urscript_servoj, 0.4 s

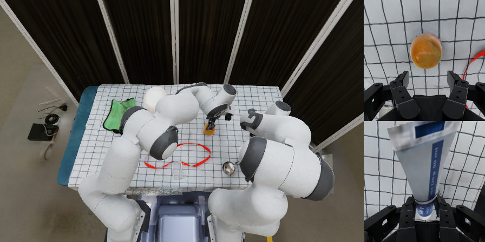R joints -18 -2 -4 -149 6 138 8, 375 -390 125, -11 12 -99, -98 -19 9, 29. L joints -36 37 -5 -95 14 123 -4, 511 -153 98, 0 20 -98, -100 1 0, 63. Camera -116 -35 1184, 50 3 -86, 6 -100 0
servoj([-0.3087, -0.0380, -0.0699, -2.5974, 0.0994, 2.4092, 0.1373]) # right
rq_move(169) # right
servoj([-0.6341, 0.6410, -0.0933, -1.6520, 0.2486, 2.1439, -0.0662]) # left
rq_move(67) # left

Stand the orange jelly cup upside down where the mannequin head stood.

servoj([-0.3087, -0.0380, -0.0663, -2.5974, 0.1001, 2.4089, 0.1373]) # right
rq_move(254) # right
servoj([-0.6651, 0.7516, -0.0916, -1.5325, 0.2398, 2.1316, -0.0820]) # left
rq_move(0) # left
